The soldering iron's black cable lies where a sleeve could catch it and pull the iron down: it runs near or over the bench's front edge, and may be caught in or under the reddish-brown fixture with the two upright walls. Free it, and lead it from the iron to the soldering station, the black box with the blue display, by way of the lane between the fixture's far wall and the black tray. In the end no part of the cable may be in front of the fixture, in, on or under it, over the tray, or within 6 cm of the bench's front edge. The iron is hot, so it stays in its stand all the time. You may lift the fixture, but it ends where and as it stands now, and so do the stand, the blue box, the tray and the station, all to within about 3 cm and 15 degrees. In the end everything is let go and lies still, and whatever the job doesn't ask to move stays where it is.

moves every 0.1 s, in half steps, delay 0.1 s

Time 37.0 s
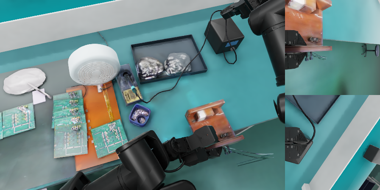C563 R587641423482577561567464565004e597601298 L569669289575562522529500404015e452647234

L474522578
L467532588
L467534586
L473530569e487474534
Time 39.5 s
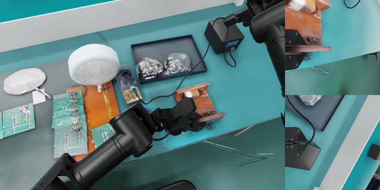C563 R587640408484579560576471559004e604609291 L561679314576561523529500404025e448638245

R506508418492516510497 L499506497499500502509e491490509
R513518430492514510497 L487472494e475482513
R520526439493516508497 L473438493
R532538454494512504497 L461418485503498497505
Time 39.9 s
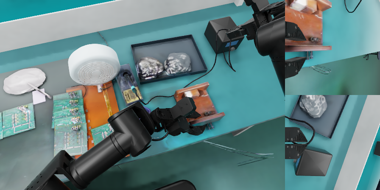C563 R588641392484580557584480551004e609615285 L559676313575563522529500404041e445636246

R535546465495506503497 L450424473501496496505
R550560477494506500497 L430438451502492494515
R554566489494504500497 L419442439503490492513
R561576495492506499497 L411454431501490492519
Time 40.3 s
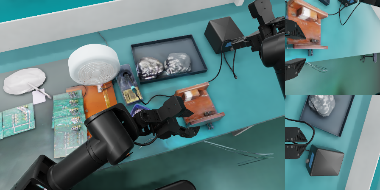C563 R595650387486582556586483547004e612620279 L546662307575560527533501406051e433636241

R564580498492506499497 L411454432503490492514
R564580498492506499497 L405468431502486494519
R564580498493506502497e494520487 L401474431501480496514
R561578499493506502497e491516491 L399486431501478496519e439498366
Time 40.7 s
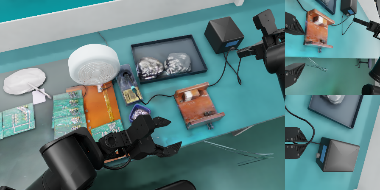C563 R608664387488584553588484545004e613623275 L526654293575556535542501409072e417637221

R560578497491506501497 L400492433501478496514e440482356
R553568499494506500497 L403498432499478497519
R545562498496506501497 L401498436501478498513
R524552497 L399500435501478498518
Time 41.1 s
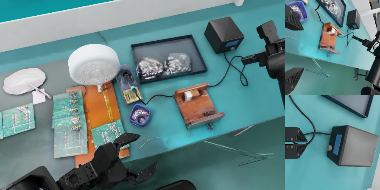C563 R619678388489586550589486543004e611625274 L505652281569554548557501418092e403630193

R509542497 L401504431499478497513
R501524496 L444508454496488499509
R502512494 L480506472e496460463
R503504497 L497504489e504498487
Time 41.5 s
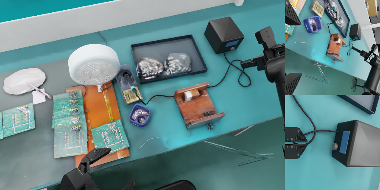C563 R620684388490586549590487542004e610626274 L490652272563553556566502425108e393608172

R503504497
R503504497
R503504499
hold
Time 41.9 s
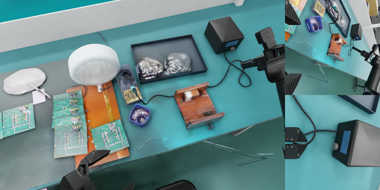C563 R620684388490586549590487542004e610626274 L490652271563553556566501425108e394607170

hold
hold
hold
hold
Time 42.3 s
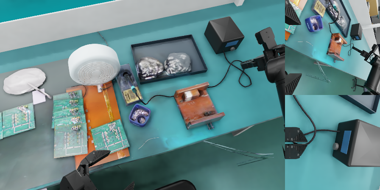C563 R621685387490586549590487542004e610626274 L490652271564553556566500425108e394607170

R500500500500500500523
R500498500500500500523
R500498500500500500518
R500500500500500500508
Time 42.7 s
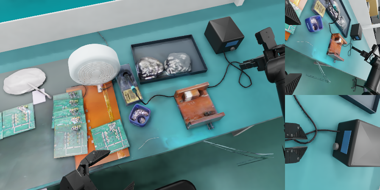C563 R621685387490586549590487542020e610626274 L490652271563553556566500425108e394607170

hold
hold
hold
hold
R499466489497488495517
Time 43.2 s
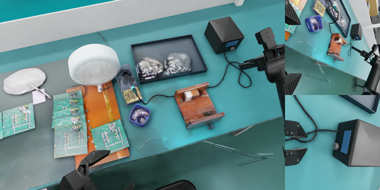C563 R621685387490586549590487542025e611625274 L490652271563553556566500425108e394607170

R499432478493474489517
R494426479492466485520
R484446478491464482512
R470468475491462482507
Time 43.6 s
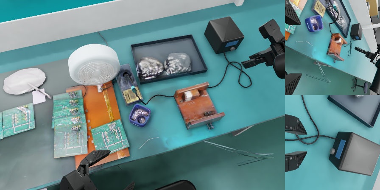C563 R619673384487589543580484558045e618619273 L490652271563553556566500425108e394607170

R464478475489458482500
R458484473487456481500
R457480477490456480500
R456478481491456482500
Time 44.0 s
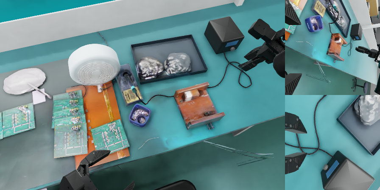C563 R611669378487594531556481581049e623612273 L490652271563553556566500425108e394607170

R456480479491458482500
R458478480491458482500
R456478481489458482500
R458478482491458482500
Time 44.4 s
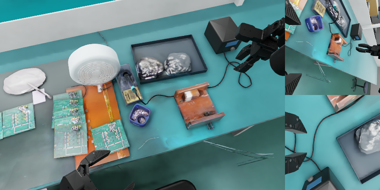C563 R601665373491598520525483595049e625607275 L490652271563553556566500425108e394607170

R456478481490458484500
R476486490495476490500
R491492501501494498500
hold
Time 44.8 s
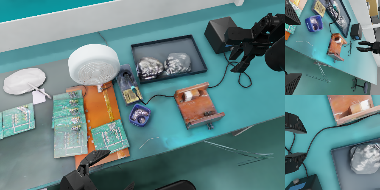C563 R595662370496599513503487599049e624604278 L490652271563553556566500425108e394607170

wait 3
R497512497499482497500
R496528494496464494500
R499538489494460494500
R497536491494460494500
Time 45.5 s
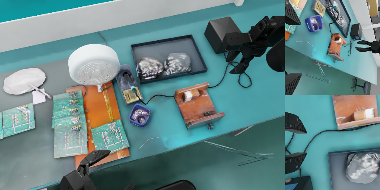C563 R594665369496599511485489598049e624604278 L490652271563553556566500425108e394607170

R496536492494460494500
R494536492493458496500e488492517
R494534492493460496496e485492518
R499530496496462494500
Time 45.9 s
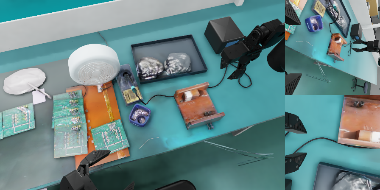C563 R592672367497600505455494589049e622604281 L490652271563553556566500425108e394607170

R495532496496462494495
R496534494496464494500
R496534499495472496500
R499536502496480499500
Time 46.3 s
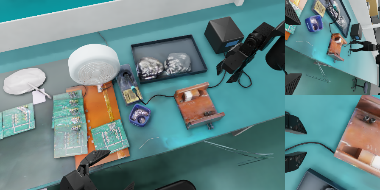C563 R592679366500600502432499573044e617605285 L490652271563553556566500425108e394607170

R499520502498490499500
R500504500
R499498502
hold
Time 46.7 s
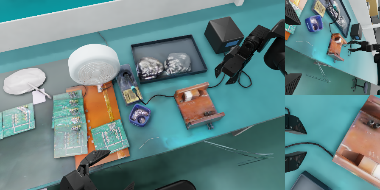C563 R592683366500600500427500569044e614605287 L490652271563553556566500425108e394607170

hold
R498506499
R498512499
R498514499499500502493
R499514497499500502493
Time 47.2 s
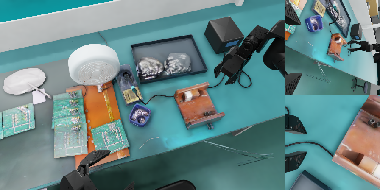C563 R591684366500600500427500569043e613605287 L490652271563553556566500425108e394607170

R499514497500500500491
R499516496498500499494
R499514496498500499495
R501510498
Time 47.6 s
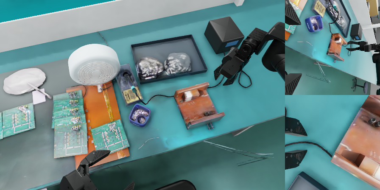C563 R591686366500600500427500569035e612606288 L490652271563553556566500425108e394607170

R500508500
R501510498
R501508498
R501508498
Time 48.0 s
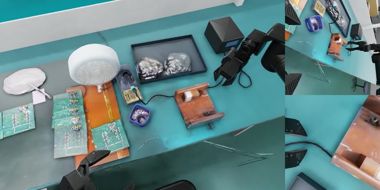C563 R591687366500600500427500569033e612606288 L490652271563553556566500425108e394607170

R501508498
R501510498
R501510498
R501508498e501492503
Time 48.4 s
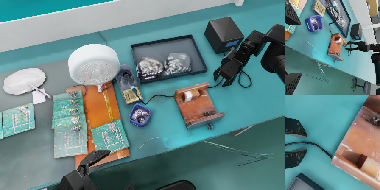C563 R591689366500600500427500569033e611607288 L490652271563553556566500425108e394607170

R500508500e501492503
R500500500
R500500500
hold
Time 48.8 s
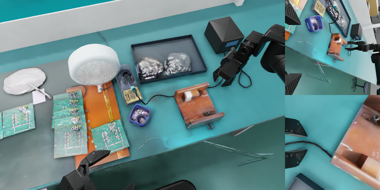C563 R591689366500600500427500569033e611606288 L490652271563553556566500425108e394607170

hold
R500500500500500500467
R500500500500500500467
R501502498500500500477
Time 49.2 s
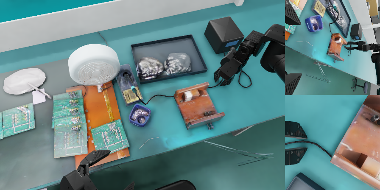C563 R590689366500600500427500569014e611606288 L490652271563553556566500425108e394607170

R501502498500500500495
hold
hold
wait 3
R480482502505514504497
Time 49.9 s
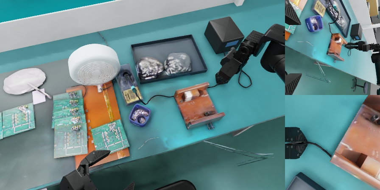C563 R590689366500600500427499569004e612606288 L490652271563553556566500425108e394607170

R460462506511528510497
R445452507515530513497
R445454507515532511497
R434460508515534511497
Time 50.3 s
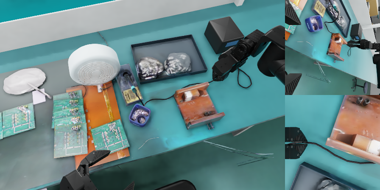C563 R583682368494599509444490582004e619606282 L490652271563553556566500425108e394607170

R429464510516536514497
R423470510518534516497
R423474508516534514497
R422476508516536514497
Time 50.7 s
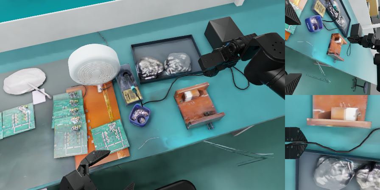C563 R570676370490597523470475592004e621608279 L490652271563553556566500425108e394607170

R418474511518536515497
R446484505511522510497
R470494501504508506497
R523508499496490494497
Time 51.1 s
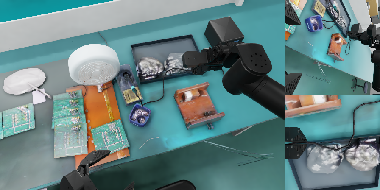C563 R558673371489593534492465593004e617614280 L490652271563553556566500425108e394607170

R552518496489472488497
R580524499486468485497
R580524499484466484497
R563528500487474487497
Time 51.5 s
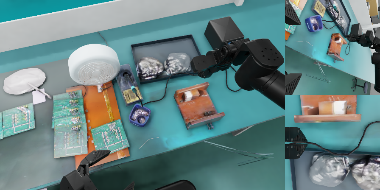C563 R568678369491597523470475592004e620610279 L490652271563553556566500425108e394607170

R545530504492482491497
R527536502494484494497
R518538504494486494497
R505520504497492497497
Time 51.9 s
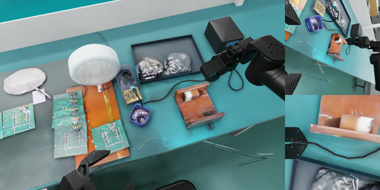C563 R577686368495599515455484588004e620608280 L490652271563553556566500425108e394607170

R500500506
R497492508
R498492506
R496494505
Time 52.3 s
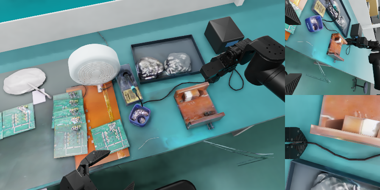C563 R577688369495599514453486587004e618609281 L490652271563553556566500425108e394607170

R496494505
R497494503
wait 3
R500500500500500500517
R500500500500500500517
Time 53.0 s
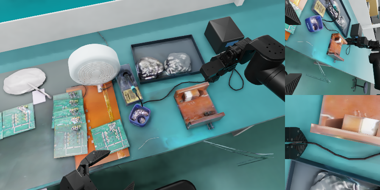C563 R577688369495599514453485587005e618609281 L490652271563553556566500425108e394607170

R500500500500500500513
R500500500500500500506
hold
hold
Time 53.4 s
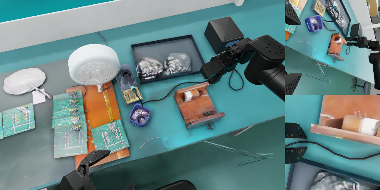C563 R577688369495599514453485587019e619609281 L490652271563553556566500425108e394607170

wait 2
R508456501500500500508
R515414499500500500508
R524390510503502499540
R528394509503500499538
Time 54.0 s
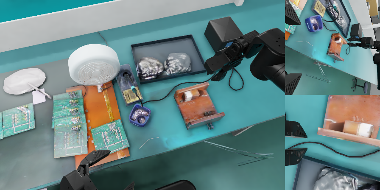C563 R579677368496599513453487587029e621605281 L490652271563553556566500425108e394607170

R530396510502500501540
R536398512502500501540
R522438511502500501540
R508480507502502501533
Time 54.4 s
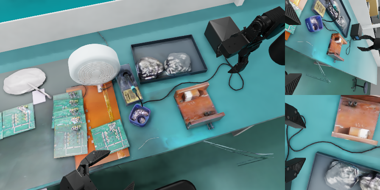C563 R585657370496599514452486587081e624598281 L490652271563553556566500425108e394607170

R501502498500500500520
R501504498500500500509
R501504498
R501504498
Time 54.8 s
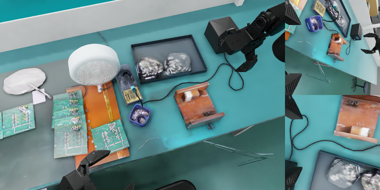C563 R586656370496599514453485587108e625597281 L490652271563553556566500425108e394607170

hold
hold
hold
hold
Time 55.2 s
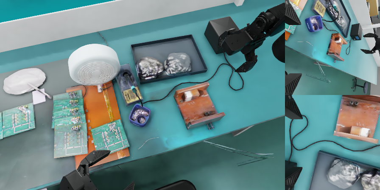C563 R586656370496599514453486587108e625598281 L490652271563553556566500425108e394607170

hold
hold
hold
hold
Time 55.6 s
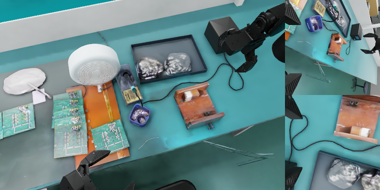C563 R586656370496599514453486587108e625598281 L490652271563553556566500425108e394607170

hold
hold
hold
hold
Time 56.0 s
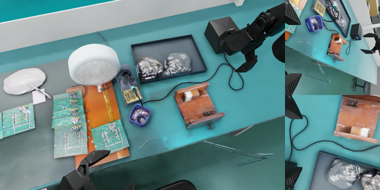C563 R586656370496599514453486587108e625598281 L490652271563553556566500425108e394607170

done
